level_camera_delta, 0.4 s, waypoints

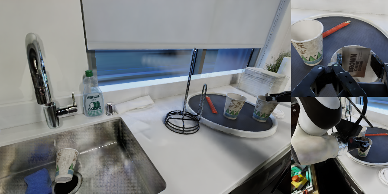R 605 248 607, -53 44 72, 81 0 59, 49. Camera 392, 2 41 91, 100 -5 0

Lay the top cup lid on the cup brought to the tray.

R509473495501498500513
